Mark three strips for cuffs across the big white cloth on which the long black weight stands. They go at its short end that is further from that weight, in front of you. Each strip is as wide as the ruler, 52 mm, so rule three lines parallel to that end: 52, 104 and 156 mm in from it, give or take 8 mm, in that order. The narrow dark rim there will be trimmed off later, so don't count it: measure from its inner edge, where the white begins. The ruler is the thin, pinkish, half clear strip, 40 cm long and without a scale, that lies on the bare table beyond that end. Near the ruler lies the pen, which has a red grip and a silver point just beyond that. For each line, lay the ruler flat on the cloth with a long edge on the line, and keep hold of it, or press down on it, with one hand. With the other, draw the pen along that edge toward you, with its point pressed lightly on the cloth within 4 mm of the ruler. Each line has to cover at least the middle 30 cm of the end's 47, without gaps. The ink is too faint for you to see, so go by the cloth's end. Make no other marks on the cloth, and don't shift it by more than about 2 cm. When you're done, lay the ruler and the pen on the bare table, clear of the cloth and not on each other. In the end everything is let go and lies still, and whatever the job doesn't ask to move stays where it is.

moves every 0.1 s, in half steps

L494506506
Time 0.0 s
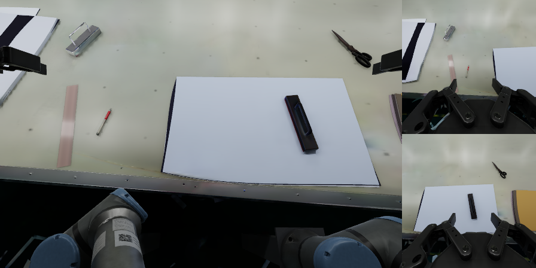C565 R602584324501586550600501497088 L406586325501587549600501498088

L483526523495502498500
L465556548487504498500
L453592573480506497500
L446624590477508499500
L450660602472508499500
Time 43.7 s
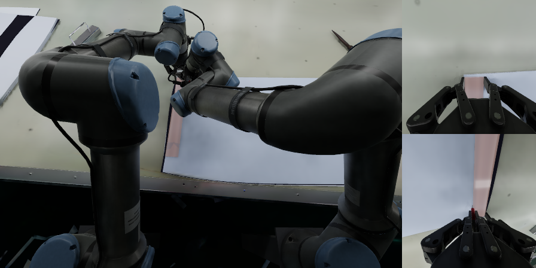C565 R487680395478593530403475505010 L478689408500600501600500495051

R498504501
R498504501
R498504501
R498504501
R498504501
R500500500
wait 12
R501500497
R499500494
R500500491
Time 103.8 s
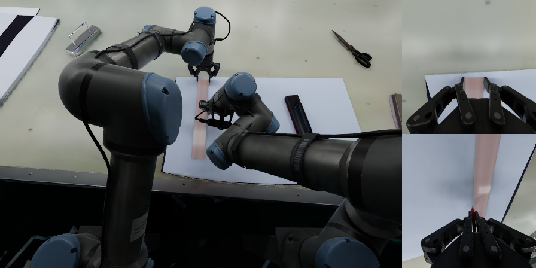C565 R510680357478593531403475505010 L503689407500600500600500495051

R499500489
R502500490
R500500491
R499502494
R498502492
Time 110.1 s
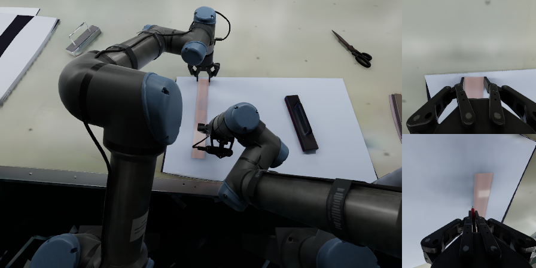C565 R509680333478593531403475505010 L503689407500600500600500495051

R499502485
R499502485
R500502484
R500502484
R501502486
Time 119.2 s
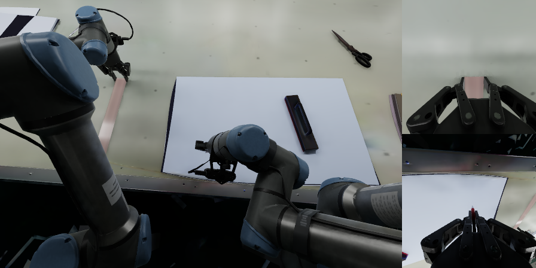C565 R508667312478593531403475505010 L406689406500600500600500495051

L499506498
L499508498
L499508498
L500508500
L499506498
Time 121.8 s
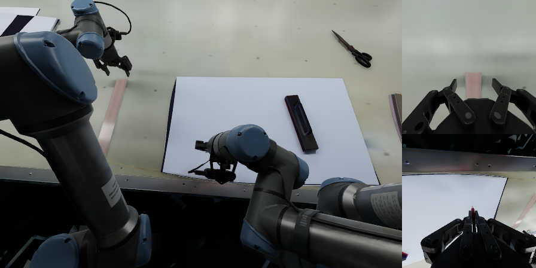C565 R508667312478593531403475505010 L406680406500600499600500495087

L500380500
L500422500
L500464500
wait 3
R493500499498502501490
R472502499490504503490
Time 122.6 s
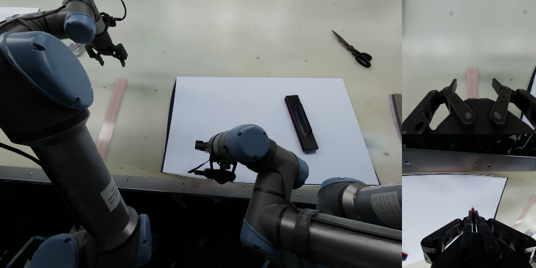C565 R507667311478593530403475505010 L406667406500600500600500495087

R442506497480510509490
R413510499469516514490
R389512501460522519490
R367514506452524521490
R353518513446526522490
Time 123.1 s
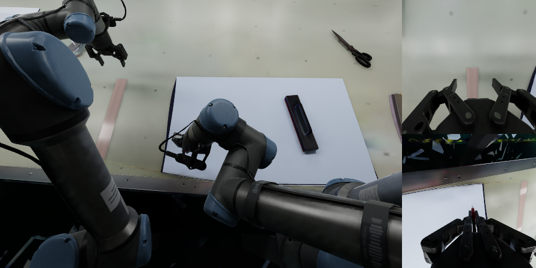C565 R484670311468594507409467527010 L406667406500600500600500495087

R346526521440530523490
R347528532437532522490
R352530541434532522490
R364532550434530522490
R378534556434528522490
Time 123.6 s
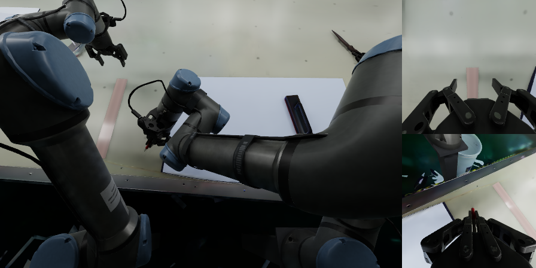C565 R451676319449581471426476562010 L406667406500600500600500495087

R399536561438526520490
R419532561443522517490
R438532558450518513490
R455526551458514511490
R472522540468510508490
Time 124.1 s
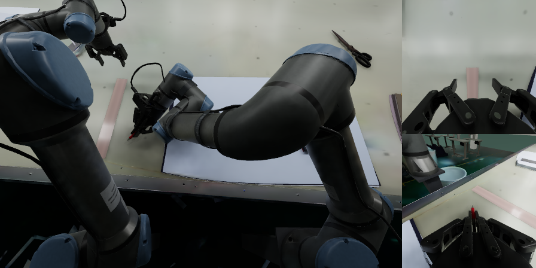C565 R434682332435558452438496578010 L406667406500600500600500495087

R486514525480506504490
R495506512492502502490
R500504504
hold
hold
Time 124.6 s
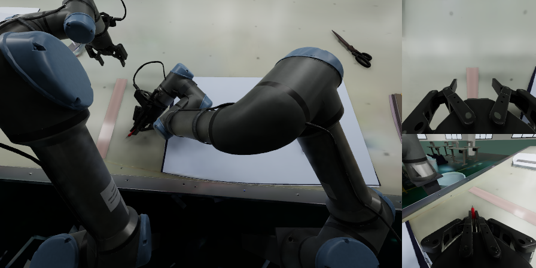C565 R433683334433554449439500580010 L406667406500600500600500495087

hold
R501504502
R500506500
R500506500
R500504500
R500504500
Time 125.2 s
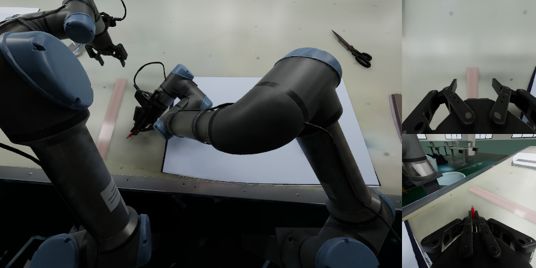C565 R433684334433554449439500580010 L406667406500600500600500495087

R500506500
R500506500
R500504500
R500504500
R500504500
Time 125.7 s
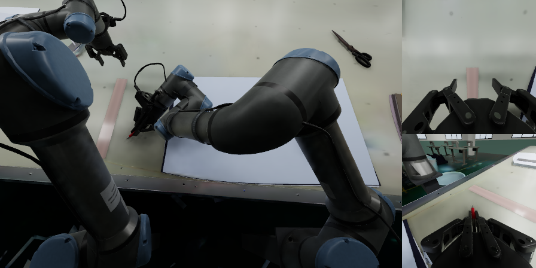C565 R433685334433554449439500580010 L406667406500600500600500495087

R500506500
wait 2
R500502500
hold
R500504500
hold
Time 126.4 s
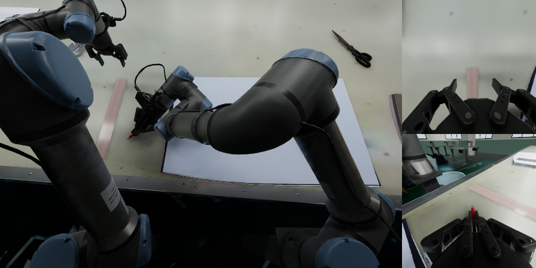C565 R433686334433554449439500580010 L406667406500600500600500495087

R500504500
R500504500
R498504501
R498504501
hold
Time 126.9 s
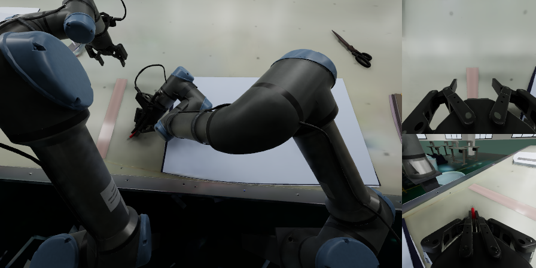C565 R433687334433554449440500580010 L406667406500600500600500495087

R500502500
R500502500
R500504500
R500504500
R500504500
hold
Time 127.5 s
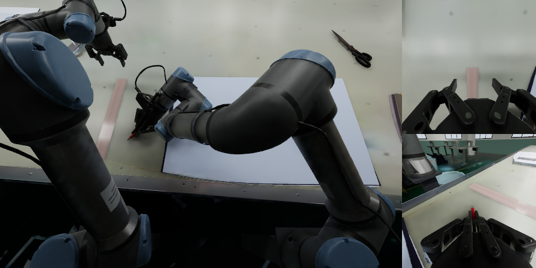C565 R433688334433554449440500580010 L406667406500600500600500495087

R500504500
hold
R500504500
hold
R500504500
R500500500
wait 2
R500498500
R500496500
hold
R500496500
R500494500
R500494500
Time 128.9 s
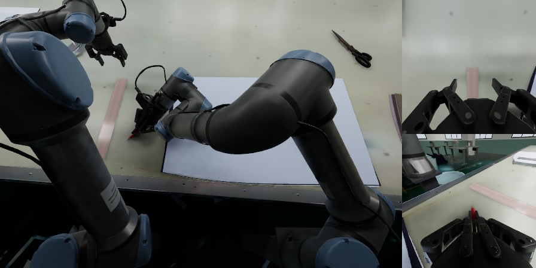C565 R433688334433554449440500580010 L406667406500600500600500495087

hold
hold
hold
R500500500500500500540
R500500500500500500540
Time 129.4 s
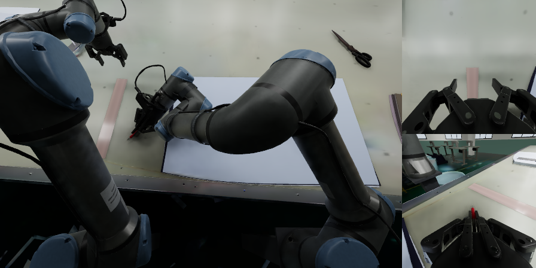C565 R433687334433554449440500580016 L406667406500600500600500495087

R500498500500500500540
R500498500500500500540
R500494500500500500540
R500492500500500500538
R500470500500500500525
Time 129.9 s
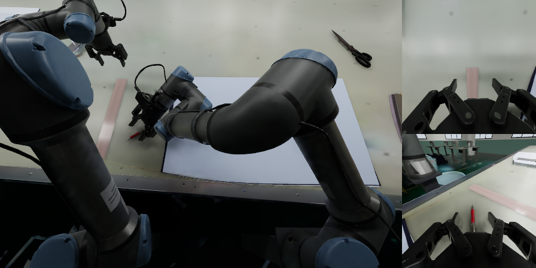C565 R433686334433554449440500580082 L406667406500600500600500495087

R500450500500500500512
R500418500
R500404500
R500392500
R500392500
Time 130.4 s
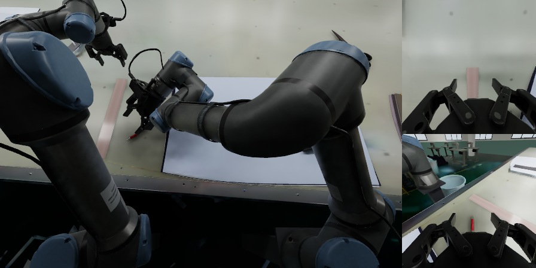C565 R433667334433554449440500580087 L406667406500600500600500495087

R498406501
R500422500
R498458501
R500480500
hold
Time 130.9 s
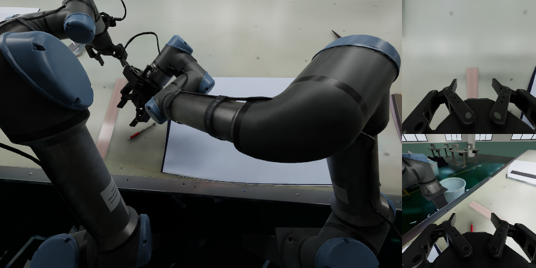C565 R433655334433554449440500580087 L406667406500600500600500495087

hold
hold
hold
hold
hold
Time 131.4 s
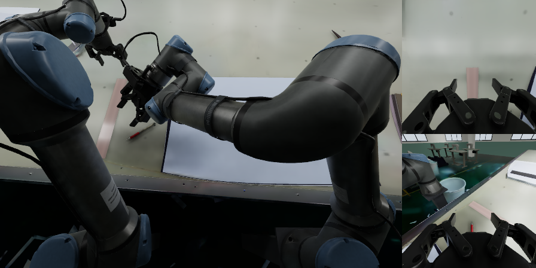C565 R433655334433554449440500580087 L406667406500600500600500495087

hold
hold
hold
hold
hold
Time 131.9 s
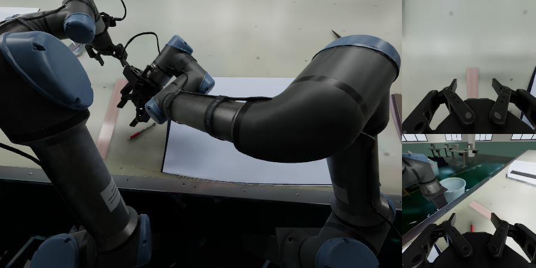C565 R433655334433554449440500580087 L406667406500600500600500495087

done
